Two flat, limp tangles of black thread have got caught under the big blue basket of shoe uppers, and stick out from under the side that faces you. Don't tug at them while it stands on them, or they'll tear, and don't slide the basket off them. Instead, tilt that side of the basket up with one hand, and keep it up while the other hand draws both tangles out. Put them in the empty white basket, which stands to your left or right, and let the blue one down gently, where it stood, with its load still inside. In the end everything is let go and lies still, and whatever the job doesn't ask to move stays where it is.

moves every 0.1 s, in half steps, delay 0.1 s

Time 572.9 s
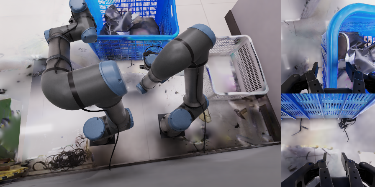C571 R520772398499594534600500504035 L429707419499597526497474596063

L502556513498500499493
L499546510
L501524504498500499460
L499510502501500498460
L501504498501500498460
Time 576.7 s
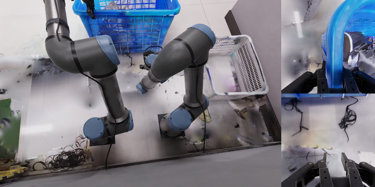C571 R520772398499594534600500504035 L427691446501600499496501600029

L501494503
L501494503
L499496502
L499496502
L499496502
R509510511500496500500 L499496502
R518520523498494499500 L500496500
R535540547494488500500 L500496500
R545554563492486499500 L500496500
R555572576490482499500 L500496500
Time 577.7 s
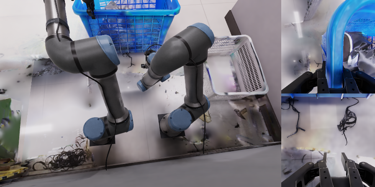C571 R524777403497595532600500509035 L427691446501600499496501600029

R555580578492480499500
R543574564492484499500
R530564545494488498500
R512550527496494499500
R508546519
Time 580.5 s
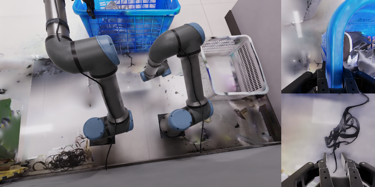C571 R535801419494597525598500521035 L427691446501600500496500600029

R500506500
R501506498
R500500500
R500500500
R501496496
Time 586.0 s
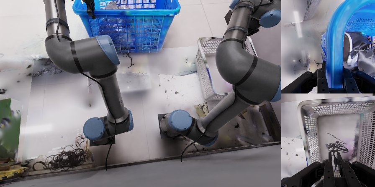C571 R665696411500600500600500504013 L427691446501600500496500600029

R557640512
R541648509
R525652508
R525652508
R522654505
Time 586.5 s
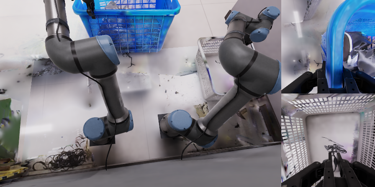C571 R677728414500600500600500504013 L427691446501600500496500600029

R523652505
R521648494
R522640484
R517612459
R517588447
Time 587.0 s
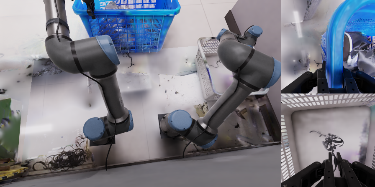C571 R681761413500600500600500504013 L427691446501600500496500600029

R512554428
R511542420
R507526427
R509516440
R507512452
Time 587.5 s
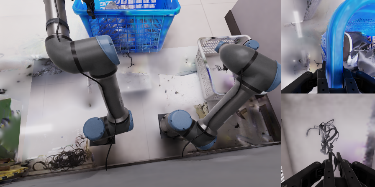C571 R683774398500600500600500504013 L427691446501600500496500600029

R507512452
R506512454
R506512454
R506512454
R506512454
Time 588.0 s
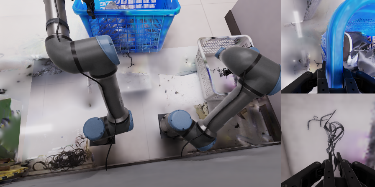C571 R684778387500600500600500504013 L427691446501600500496500600029

R506512454
R508512454
R507510458502500501522
R506510460502500501522
R503502476500500500522
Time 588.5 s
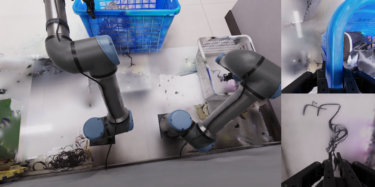C571 R685781377500600500600500504017 L427691446501600500496500600029

R503496490500500500513
R502492501
R503494503
R504494501
R504496501
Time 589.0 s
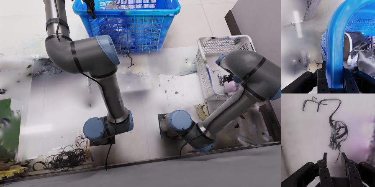C571 R685782374499600500600501504035 L427691446501600500496500600029

R502496501
R502496501
hold
hold
hold
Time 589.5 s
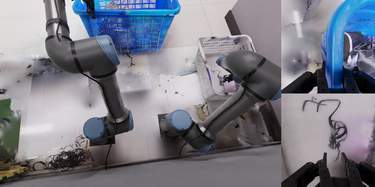C571 R685781375499600500600501504035 L427691446501600500496500600029

hold
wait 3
R492484506
R484470510
R466436521
R456418526
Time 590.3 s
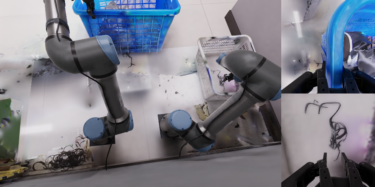C571 R684777376499600500600501504035 L427691446501600500496500600029

R442388536
R435378538
R424372541
R418376541
R403388541
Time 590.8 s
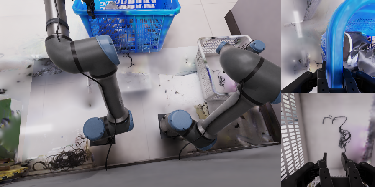C571 R670752384499600500600501504035 L427691446501600500496500600029

R391396539
R373418537504500499500
R365434535508500501500
R354460531511500499500
R350472528510500501500
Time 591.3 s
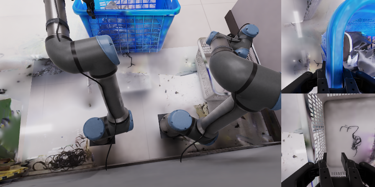C571 R644731392500600504600500504035 L427691446501600500496500600029

R343494526511500499500
R345504524510500501500
R345520524511500499500
R350526524510500501500
R349538525511500499500
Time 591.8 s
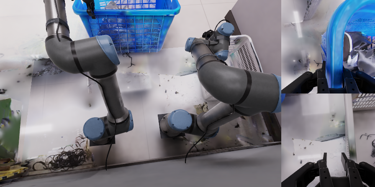C571 R609730398499599512600500504035 L427691446501600500496500600029

R351544526510500501500
R353552527511500499500
R355556525510500501500
R357564526508500501500
R360568525506500500500
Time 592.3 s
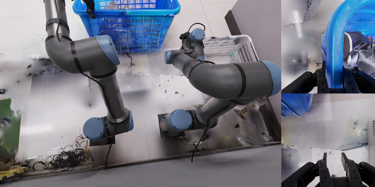C571 R576740405499598521600500504035 L427691446501600500496500600029

R364574526506500500500
R366576526508500501500
R366580526508500501500
R366580525509500499500
R366580525509500499500
